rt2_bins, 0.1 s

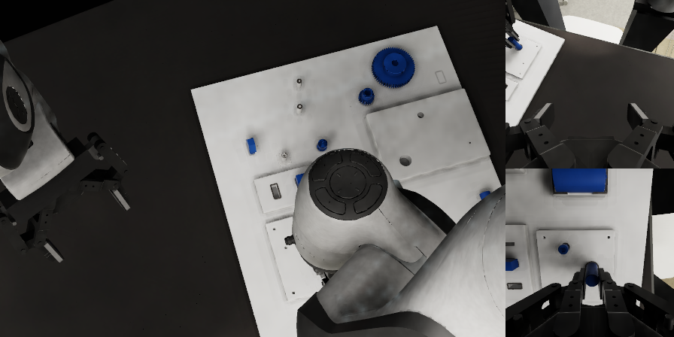R 295 -125 58, -3 -1 -100, -99 15 2, 15. L 421 119 189, -46 -12 -88, -26 97 0, 85. Camera 168 33 1017, 28 -13 -95, -42 -91 0

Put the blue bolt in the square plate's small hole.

0 128 128 129 130 123 128 135 128 128 128 128 128 128 0
